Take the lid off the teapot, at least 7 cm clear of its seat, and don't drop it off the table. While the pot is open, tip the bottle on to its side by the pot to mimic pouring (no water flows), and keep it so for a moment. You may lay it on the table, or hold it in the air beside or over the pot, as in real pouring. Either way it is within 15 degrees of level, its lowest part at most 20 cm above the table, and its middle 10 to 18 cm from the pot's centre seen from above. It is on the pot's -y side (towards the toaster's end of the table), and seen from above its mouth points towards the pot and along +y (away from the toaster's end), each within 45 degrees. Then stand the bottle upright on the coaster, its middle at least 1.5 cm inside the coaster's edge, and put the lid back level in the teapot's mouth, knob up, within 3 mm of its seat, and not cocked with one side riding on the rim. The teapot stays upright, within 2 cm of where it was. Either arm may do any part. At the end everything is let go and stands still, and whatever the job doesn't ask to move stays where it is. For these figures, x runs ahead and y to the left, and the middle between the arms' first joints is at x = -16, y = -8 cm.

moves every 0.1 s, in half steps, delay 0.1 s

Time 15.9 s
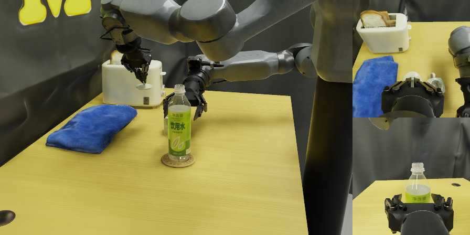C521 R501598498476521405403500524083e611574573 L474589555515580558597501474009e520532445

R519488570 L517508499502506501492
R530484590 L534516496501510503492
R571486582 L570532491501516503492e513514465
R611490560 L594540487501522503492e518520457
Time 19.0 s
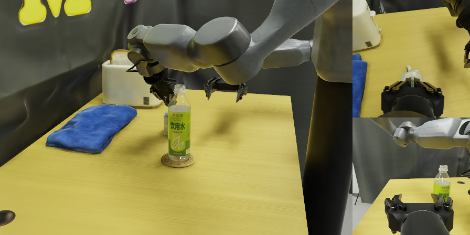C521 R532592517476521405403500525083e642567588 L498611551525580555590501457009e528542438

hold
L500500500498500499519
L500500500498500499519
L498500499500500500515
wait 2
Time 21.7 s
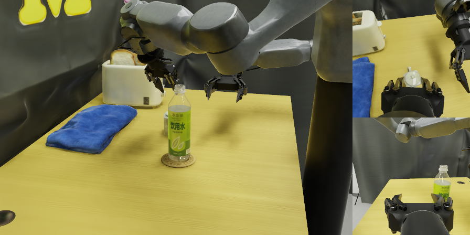C521 R532592517476521405403500525083e642567588 L495595544525580554590501457049e524535432

hold
hold
hold
hold
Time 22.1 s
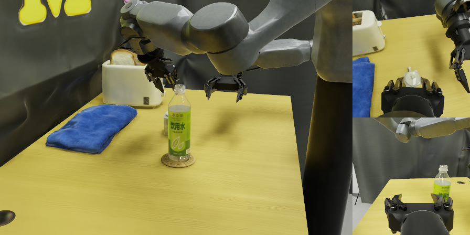C521 R532592517476521405403500525083e642567588 L495595544525580554590501457049e524535432

done
